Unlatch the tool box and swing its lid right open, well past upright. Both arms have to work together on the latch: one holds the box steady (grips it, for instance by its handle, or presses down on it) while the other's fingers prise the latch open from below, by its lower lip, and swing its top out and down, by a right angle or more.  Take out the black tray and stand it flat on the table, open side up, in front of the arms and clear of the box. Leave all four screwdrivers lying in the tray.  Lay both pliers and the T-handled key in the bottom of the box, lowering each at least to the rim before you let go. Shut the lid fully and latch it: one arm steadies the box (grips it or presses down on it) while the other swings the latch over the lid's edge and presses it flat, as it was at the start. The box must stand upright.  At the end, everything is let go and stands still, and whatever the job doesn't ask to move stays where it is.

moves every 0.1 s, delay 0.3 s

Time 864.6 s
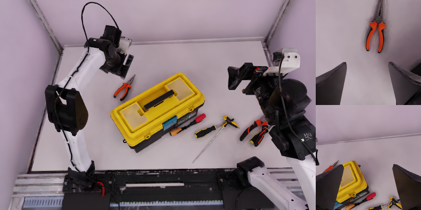C559 R559635362486503599597521513089 L447704409504592539591513461072

L503511503494504496500
L503509504495504496500
L502510504495504497500
L501510502495503497500
L500506502496503498500
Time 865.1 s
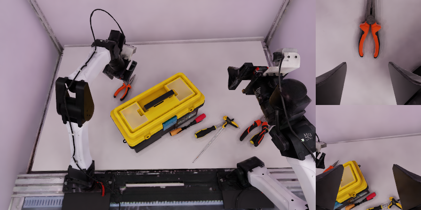C559 R559635362486503599597521513089 L449713410507595529590506456072

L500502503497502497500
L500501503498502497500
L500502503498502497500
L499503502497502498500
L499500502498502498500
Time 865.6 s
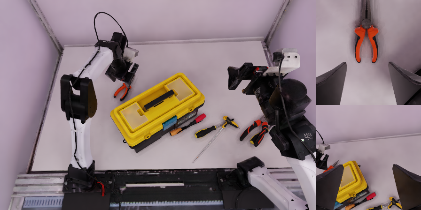C559 R559635362486503599597521513089 L449719410509597523588503453072

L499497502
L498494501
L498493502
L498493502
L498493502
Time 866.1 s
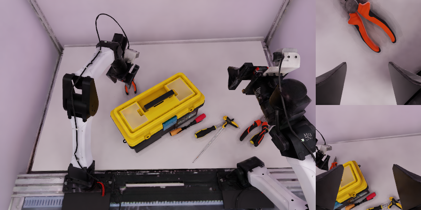C559 R559635362486503599597521513089 L450721410510597521588501452072

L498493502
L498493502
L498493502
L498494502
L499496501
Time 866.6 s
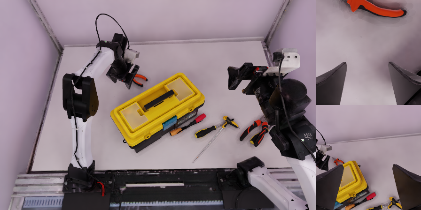C559 R559635362486503599597521513089 L450721410510597520588501452072

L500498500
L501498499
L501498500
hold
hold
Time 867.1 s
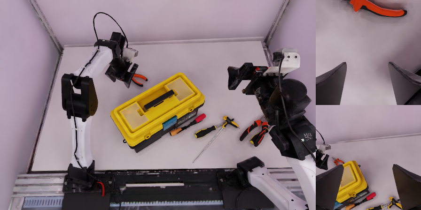C559 R559635362486503599597521513089 L449720411511597521588500452072

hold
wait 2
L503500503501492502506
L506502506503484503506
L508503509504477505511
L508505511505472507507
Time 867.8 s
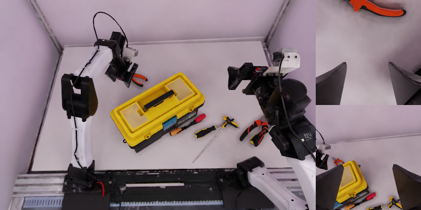C559 R559635362486503599597521513089 L449719411512597521588500452073

L511504514507471507507
L511503515509470506500
L510502515511469506500
L509500517512468506500
L510500520514468505500
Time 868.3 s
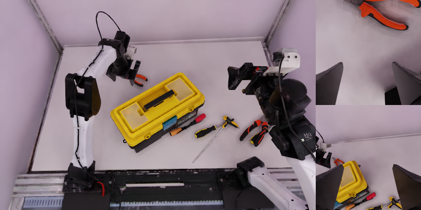C559 R559635362486503599597521513089 L452720414500597526598506479086

L511499520515469505500
L510500519515469504500
L510498519517469504500
L510497521518469503500
L509496520519470503500
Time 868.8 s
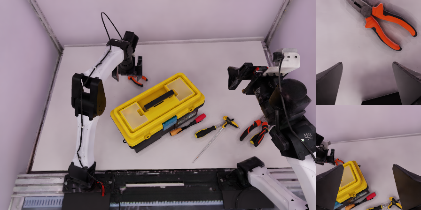C559 R559635362486503599597521513089 L455721418487593533599511509086

L509495521519472502500
L507495519518475502500
L506495517517478501500
L503496514514483502500
L503495513513485502500
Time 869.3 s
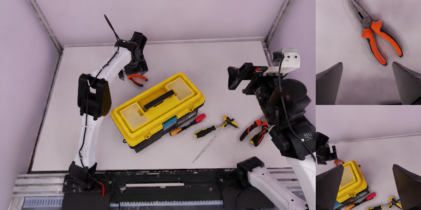C559 R559635362486503599597521513089 L459720423475588541592508539086

L504496513513485502500
L505496513514484502500
L506496512514485502500
L504496510511489503500
L502495509509492503500
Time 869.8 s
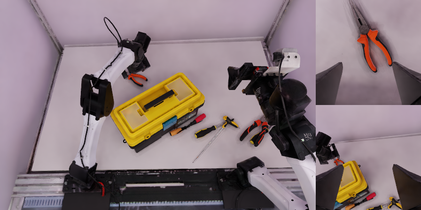C559 R559635362486503599597521513089 L461720426468583545584503554086

L500495508508494503500
L499496505506495504500
L499497504505496504500
L499497504505496504500
L499498504505497504500
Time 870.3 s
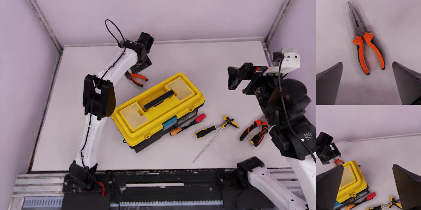C559 R559635362486503599597521513089 L462719428466581547580499560086

L499498503504497504500
L499499503504497504500
L499499503504497504500
L499499502504497504500
L499499502504497504500
L499499502504497504500
L498499502504497504500
L499499502504497504500
L499499502504498504500
L499499502503498504500
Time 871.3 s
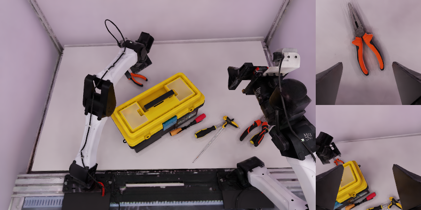C559 R559635362486503599597521513089 L462719428465581548579498561086

L499500502503498503500
L499500502503498503500
L499500502503498503500
L499500502503498503500
L499500502503498503500
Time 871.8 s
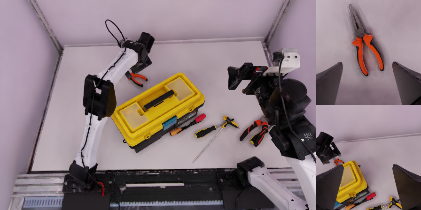C559 R559635362486503599597521513089 L462719429464580548579498561086

L499500502503499503500
L499500501502499503500
hold
L498502499
L498502499
L499503499
L499503499
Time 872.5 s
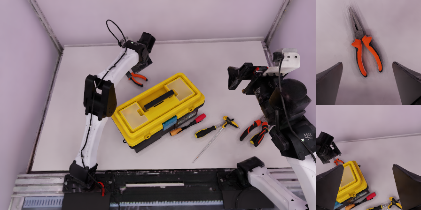C559 R559635362486503599597521513089 L462718429462578550579498562086

L494512503
L490520507
L490520507
L492525504
L492525503
L491525502
L491519502
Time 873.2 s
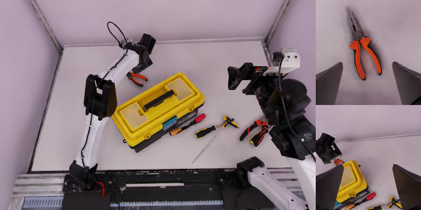C559 R559635362486503599597521513089 L462722430463578551579498562086

L491517502
L491515502
L491516502
L490517501
L490516501
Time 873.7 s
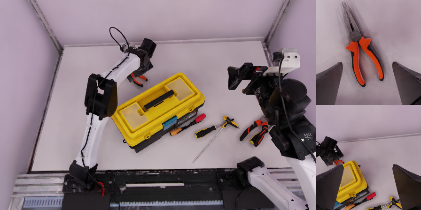C559 R559635362486503599597521513089 L463727431463578551579497562086

L490517500
L490515500
L490512500
L490509499
L490508499
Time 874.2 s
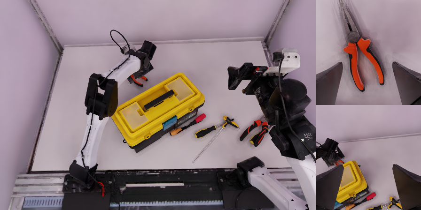C559 R559635362486503599597521513089 L463731431463577551579497562086

L490507499
L490507499
L490507499
L490507499
L490506499
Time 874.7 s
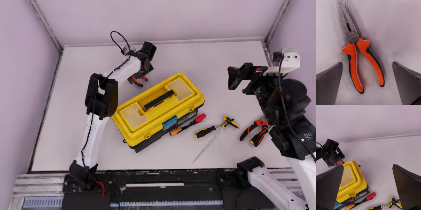C559 R559635362486503599597521513089 L462731431463577551579497562086

L490507499
L490506498
L492506498
L493506498
L494504499
L494504499
L494504499
L494504499
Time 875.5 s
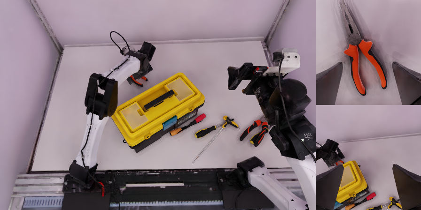C559 R559635362486503599597521513089 L462732431462578551579498562086

L494504499
L494504499
L494504499
L494504499
L494504499
L495504499
L498502499
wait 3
L500500499500500500460
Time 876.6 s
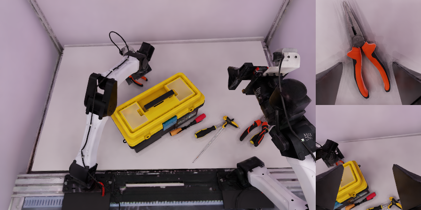C559 R559635362486503599597521513089 L460733431462578550579499562086

L500500499500500500460
L500500499500500500460
L500500499500500500460
L500500499500500500460
L500500499500500500460
hold
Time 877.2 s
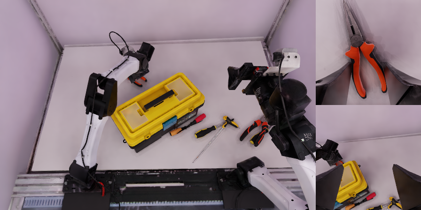C559 R559635362486503599597521513089 L460733431462578550579499562054

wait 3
L499487499
L499475499
L494471498500506500490
L489467497500513500490
L484468499502520499490
L478468499502525498490
L478468503503529497490
L483468509506531496490
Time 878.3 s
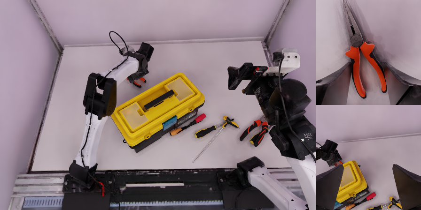C559 R559635362486503599597521513089 L456733428465579550584503554054

L487468511507533495490
L490467512508534495490
L490467512508534494490
L490466513509534494490
L489466512509534494490
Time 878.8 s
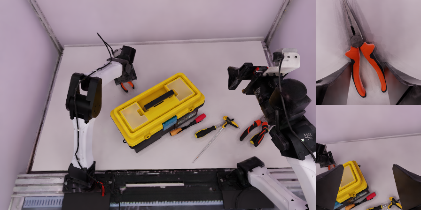C559 R559635362486503599597521513089 L446733424481582553596504528054

L490465511510535494490
L491465511510535494490
L491465510510535494490
L491465510510536494490
L492465508510536494490
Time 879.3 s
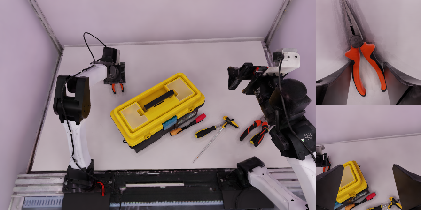C559 R559635362486503599597521513089 L437733423503584554600500495054

L493465506510537494490
L493465505509537494490
L491465505509536494490
L490466507509536494490
L495473506508537493490
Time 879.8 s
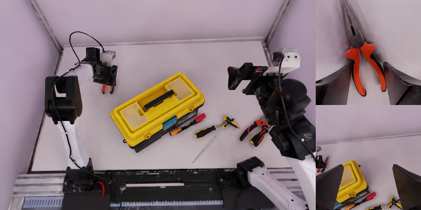C559 R559635362486503599597521513089 L429733422524584549592497461054

L499482503506537493490
L505494500504530492490
L510498498503521492490
L513496500504514492490
L514492504505509491490
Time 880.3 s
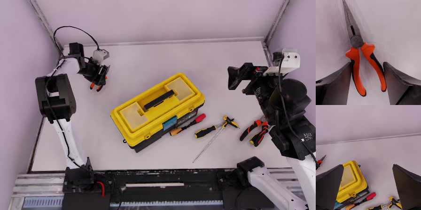C559 R559635362486503599597521513089 L419730422539582541574498432054

L514491507506507491490
L514494506505505491490
L513497506505505491490
L513498506504504491490
L513498506504504492490
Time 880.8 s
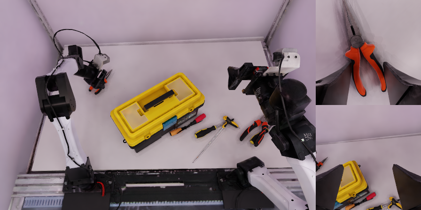C559 R559635362486503599597521513089 L419733421543582537568498426054

L513498506504504492490
L513498506504504492490
L513498506504504492490
L513498506504504492490
L513498506504504492490
L513498506504504492490
L513498506504504492490
L513498506504504492490
R490511498497498507460 L510498504504504493536
R479522497494496514460 L507499503504504493536
R471533495491495520460 L507498503504504493533
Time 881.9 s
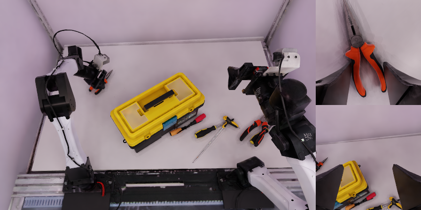C559 R559635362486503599597521513085 L419733421544582537568497426054

R469534493491495524460 L507495503503503492500
R482520495495499520460 L509495503502503492500
R485514495496501520467 L508480500502503492500
R484511495496501520489 L507466498502504492500
R481512495496500519500 L505458496502503492500
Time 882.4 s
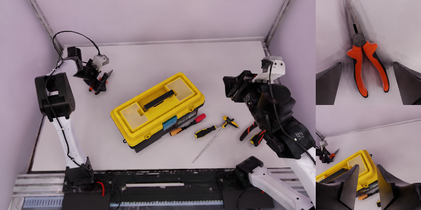C559 R549648360476513596591538518011 L418734421544581538567499426088

R481516494495500519500 L513446497504503492500
R482516494495501519500 L523435500507502492500
R483516493495501520500 L531426502509502491500
R489508495497502515500 L528433504510502492500
R490508496497502516500 L537436504510502491500
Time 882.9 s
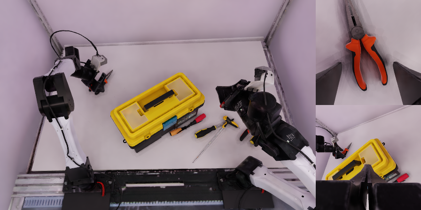C559 R541657357470517594581557516000 L417730418544582536567496426088

R487509495496502516500 L543441501509502490500
R482517493495500518500 L549440499508501490500
R486512495496501514500 L542447498507501490500
R485513497495502515500 L542447495508501490500
R482513499495502516500 L540449493508500490500
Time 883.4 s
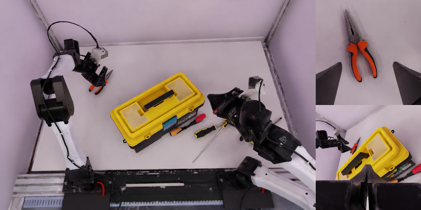C559 R535663354465519592572569513000 L424717419545579541567500426088

R476521499494501518500 L545447491508500490500
R481518500495502514500 L539451495508501491500
R480518501495502514500 L540448494509501491500
R478517501495502516500 L538449492508500490500
R474524501494502518500 L541448488508500490500
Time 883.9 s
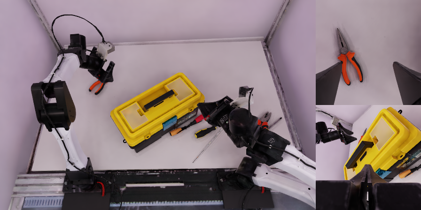C559 R528673352461523589561579506000 L436706417548575544568500426088

R480519501495502514500 L535453490508500491500
R481517499495502515500 L536451488508501490500
R482515496495502518500 L536450487508500489500
R479523493493502519500 L539448484508500489500
R485517495495502515500 L534454486508501490500
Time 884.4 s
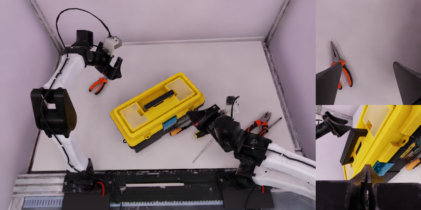C559 R520684351458527586552586498000 L446696414551571548568501427088

R487516495494503515500 L536453483508501489500
R489517494494503517500 L535454481508501488500
R489524489492503519500 L540454477508501487500
R492517492494502515500 L534457482508502489500
R494515492494503515500 L536458479510503487500
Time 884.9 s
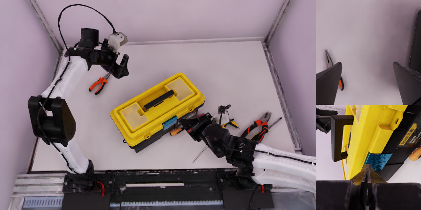C559 R514696347453530583538592489000 L456687408555565552569499428088

R495514491494503517500 L536462477510503486500
R495522486492503518500 L541466470510504485500
R496517490494503514500 L536465477510504487500
R498504497497504511500 L536461477512505485500
R499490503500504510500 L534462476512504484500
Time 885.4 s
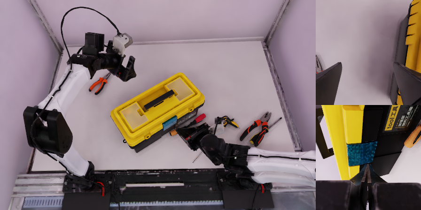C559 R512707342448532580527594480000 L465683400560559554569497427088

R499485504502503509500 L538466468511505483500
R501490503501503506500 L533466474510505485500
R502494503501502503500 L532462473510505484500
R503497503501502502500 L529463472510505482500
R503497502 L530467465509506482500
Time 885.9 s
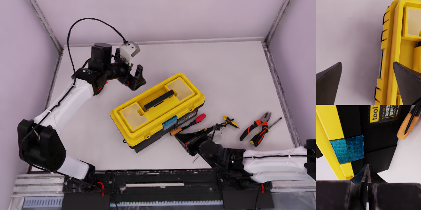C559 R511709341447531579520595475000 L476680390567549555565496424088

R502498501 L528468469509506484500
R502498501 L525465474509506484500
R503498502 L520467478508505485500
R503498502 L518472478507505486500
R503498502 L517472478506505487500
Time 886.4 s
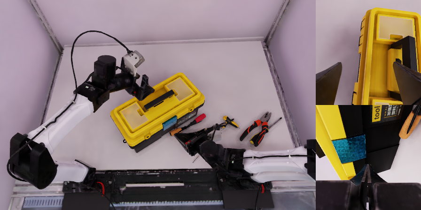C559 R510709341447531579519595475000 L484676380574537556562493422088

R503498502 L516471481506505487500
R503498502 L514472484506505488500
R503498502 L513474485506505489500
R503498502 L513475485505505490500
R503498502 L513475484505505490500
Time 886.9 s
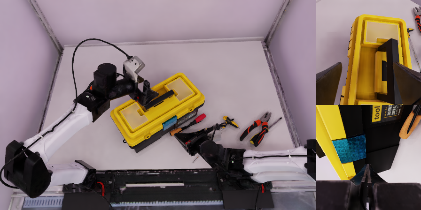C559 R510709341447531579519595475000 L487675374578530555560490421088

R502498502 L513474484505505490500
R502498502 L510475486505505491500
R503498503 L509476489505504492500
R502498502 L508477492505504493500
R502499502 L508478492504504493500
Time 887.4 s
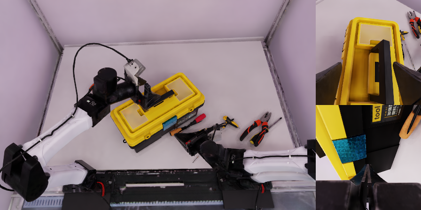C559 R511709341447531579518595475000 L489674371580526555559489420088

R502499501 L507479492504504494500
R503499502 L507479492504504494500
R503499502 L507480492504504494500
R502499502 L507480491504505494500
R502499502 L507479491504505494500
R502499502 L508479491504505494500
R502499502 L508479491504505494500
R503499502 L507479491504505494500
R502499502 L507479491504505494500
R502500501 L507479491504505494500
L508479491504505494500
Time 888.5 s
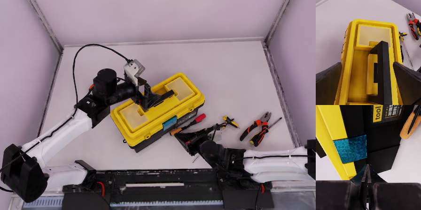C559 R511708341447530580518595476000 L489674372579525555559489420088

L508479491504505494500
L507480491504505494500
L507483492503504495500
L507484492502504495500
L507485492502504495500
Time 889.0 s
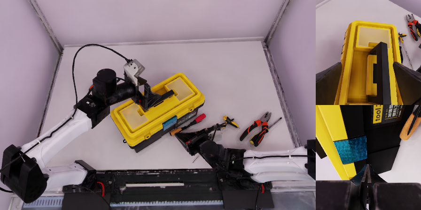C559 R511708341448530580518595476000 L489672371580524555559489420088

L506485493502504496500
L506485493503504496500
L506485493503504496500
L506485493503504496500
L505485493503504496500
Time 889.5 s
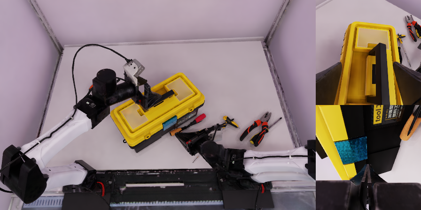C559 R511708341448529580517596476000 L490672371580523555559489420087

R496500504501500501500 L505496493503504496494
R493500507502500501500 L505506492502504496494
R491500509503500502500 L505515492502504497495
R492500507503499501500 L505511493501504497500
R493497506503499502500 L506504495502504496493
R492491505504498504500 L506500496503504496493
R491494505503497502500 L506502496502504496495
R492498504503497501500 L506505495501504497500
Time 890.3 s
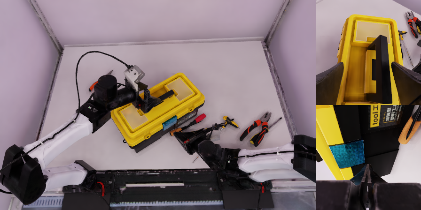C559 R510710343449528581516596477000 L489678370580523555558489419081

R492498503502497501500 L505505496501503498500
R492498502502497501500 L505507496500503498500
R493498502502497501500 L504510496
R494498502502497500500 L503512497
R494498501502497500500 L502511497
